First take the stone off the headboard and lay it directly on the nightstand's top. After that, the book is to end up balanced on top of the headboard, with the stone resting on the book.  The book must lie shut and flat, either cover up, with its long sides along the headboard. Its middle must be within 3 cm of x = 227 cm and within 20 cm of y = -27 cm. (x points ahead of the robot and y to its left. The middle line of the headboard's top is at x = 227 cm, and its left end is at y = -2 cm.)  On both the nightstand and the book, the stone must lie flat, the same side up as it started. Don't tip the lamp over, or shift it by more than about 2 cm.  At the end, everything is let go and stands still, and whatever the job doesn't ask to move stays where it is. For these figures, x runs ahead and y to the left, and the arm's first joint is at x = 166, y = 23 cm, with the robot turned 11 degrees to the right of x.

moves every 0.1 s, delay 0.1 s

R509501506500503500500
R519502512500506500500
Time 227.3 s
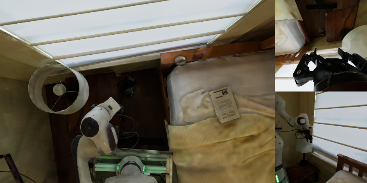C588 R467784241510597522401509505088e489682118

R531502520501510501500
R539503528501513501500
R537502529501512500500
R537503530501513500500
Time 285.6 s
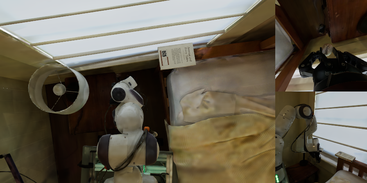C588 R480852273502598521401499513050e493698201

R536425503499501499490
R537426503
R536426504
R535426505500501500490
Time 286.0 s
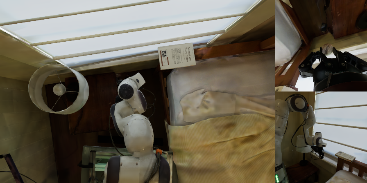C588 R492831275503598520401500515050e501686184

R535427506
R535428508
R538435515
R541442522501500501490
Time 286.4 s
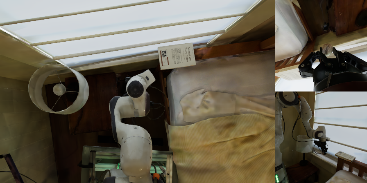C588 R503812276505598520401501517050e498680170

R541457529
R541470533500501503490
R539480536500501504490
R537487539500500504490
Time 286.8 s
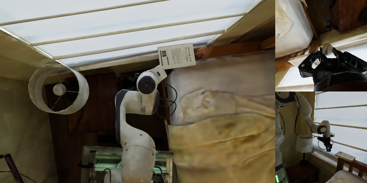C588 R518798281507598520402504518050e497679166

R536492542500500504490
R537494544500499504490
R528496537500499504490
R530496538501499504490
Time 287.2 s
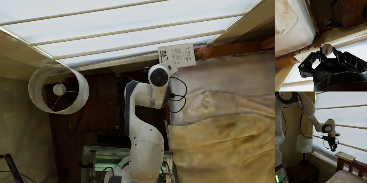C588 R528795287507598520402503519050e501680170

R532495538501499503490
R537494541
R529495535
R532498536
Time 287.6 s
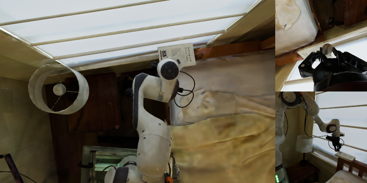C588 R537793294506598520402502520050e506683175

R534501538500499502490
R533501536
R534507537
R532512535
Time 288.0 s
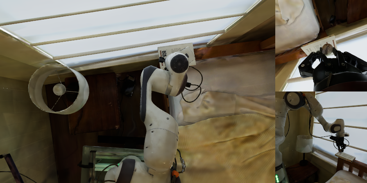C588 R546793301506598520402502521050e511687181

R525513531
R520516527
R515517523
R511514520
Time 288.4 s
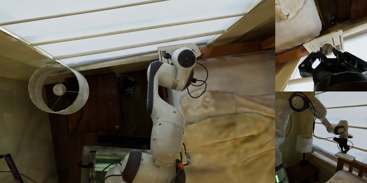C588 R552796305506598520402501521050e515690186

R509514518
R507512516
R506511515
R506510514
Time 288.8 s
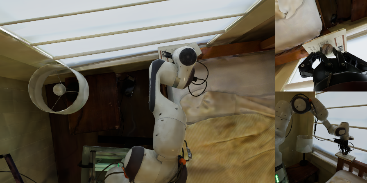C588 R553800306505598518402501521050e516692189

R506510515
R506510515
R505510515503499501490
R505510515503499501490
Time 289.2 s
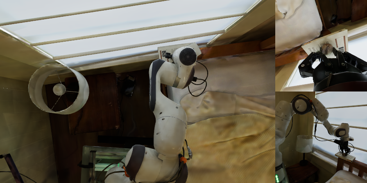C588 R553803306505598518402501520050e517693190

R505508515503499501490
R505508515503499501490
R505508515503499501490
R505508515503499501490
R505508515
R504508513
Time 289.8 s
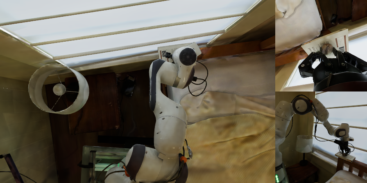C588 R553803307505598519402501520050e517693190

R503508510
R502508507
R502508506
R501508506
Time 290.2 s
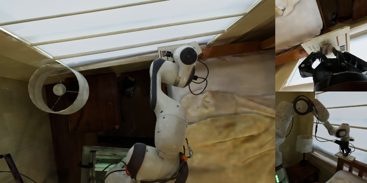C588 R554803309505598520402501520049e518694191

R501508506
R501508505501500501532
R501508505501500501532
R501508505501500501532
R501506505501500501525
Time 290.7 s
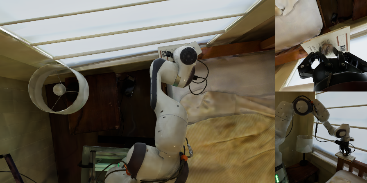C588 R554804309505598520402501520060e518694191

R501501504500500501516
R500497503500500500507
R499496502
R498495500
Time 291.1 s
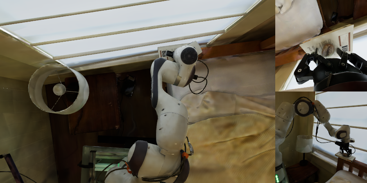C588 R555806310504598520402500520081e519696193

R497497499
R497498498
R497498497
R498499497
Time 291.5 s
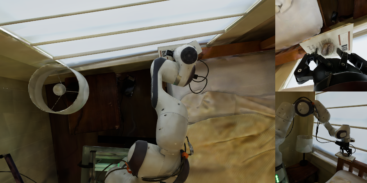C588 R555805311505598521402500520081e519696193

R499499496
R499491494
R499483493
R497470488500500500506
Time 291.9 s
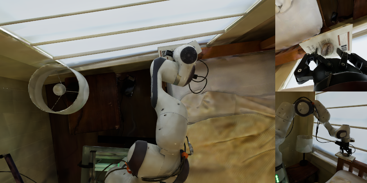C588 R554805310504598520402500520081e518695192

R496460484500500501506
R492454473500500501506
R490451463
R487455450
